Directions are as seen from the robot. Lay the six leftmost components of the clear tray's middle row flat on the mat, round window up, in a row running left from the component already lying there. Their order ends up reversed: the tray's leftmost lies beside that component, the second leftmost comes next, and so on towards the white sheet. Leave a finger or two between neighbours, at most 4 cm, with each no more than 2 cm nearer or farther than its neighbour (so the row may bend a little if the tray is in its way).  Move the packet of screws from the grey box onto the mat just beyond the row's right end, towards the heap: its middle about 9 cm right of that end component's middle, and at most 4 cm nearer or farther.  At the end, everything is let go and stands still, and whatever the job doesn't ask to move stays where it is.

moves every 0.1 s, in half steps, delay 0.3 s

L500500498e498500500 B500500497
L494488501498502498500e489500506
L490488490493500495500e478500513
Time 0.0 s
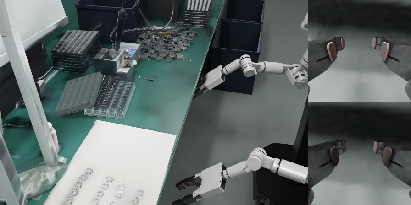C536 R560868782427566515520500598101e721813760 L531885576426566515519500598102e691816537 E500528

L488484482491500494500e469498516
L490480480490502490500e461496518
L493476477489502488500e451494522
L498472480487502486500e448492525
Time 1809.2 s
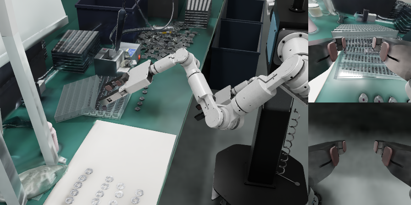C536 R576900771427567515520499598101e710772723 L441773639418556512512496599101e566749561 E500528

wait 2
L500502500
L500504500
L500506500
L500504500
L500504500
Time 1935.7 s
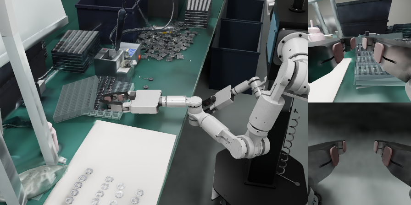C536 R577900771427567516520499598101e710772723 L439774627402510515516509598035e590771540 E500528

hold
hold
hold
hold
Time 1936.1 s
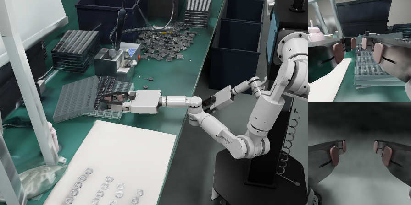C536 R577900771427567516520499598101e710772723 L439774627402510515516509598029e590771540 E500528

hold
hold
hold
hold
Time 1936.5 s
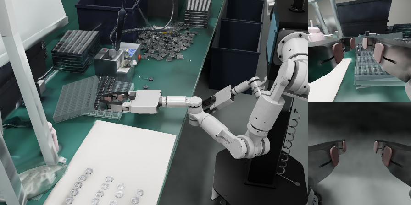C536 R577900771427567516520499598101e710772723 L439774627402510515516509598034e590771540 E500528

hold
hold
hold
hold
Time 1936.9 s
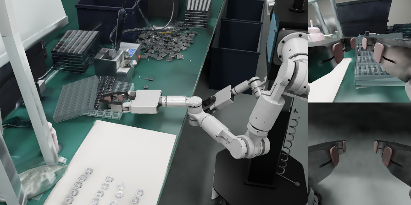C536 R577900771427567516520499598101e710772723 L439774627402510515516509598035e590771540 E500528

hold
hold
hold
hold
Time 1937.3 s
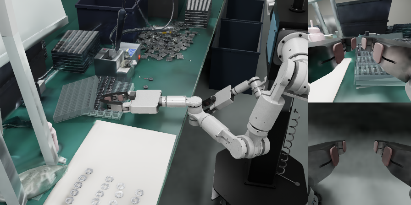C536 R577900771427567516520499598101e710772723 L439774627402510515516509598032e590771540 E500528

hold
hold
hold
hold
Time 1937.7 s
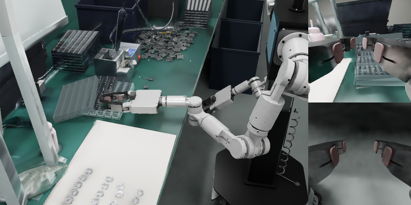C536 R577900771427567516520499598101e710772723 L439774627402510515516509598032e590771540 E500528

hold
hold
hold
hold
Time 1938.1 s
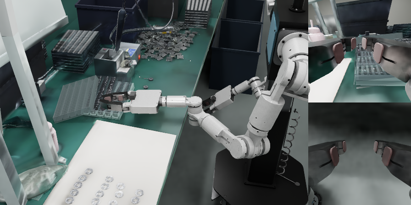C536 R577900771427567516520499598101e710772723 L439774627402510515516509598033e590771540 E500528

hold
L500502500
L500504500
L500506500
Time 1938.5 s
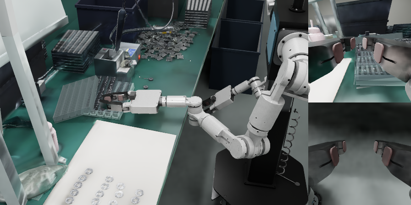C536 R577900771427567516520499598101e710772723 L439774627402510515516509598031e590771540 E500528

L500504500
L500504500
L500506500
L500506498
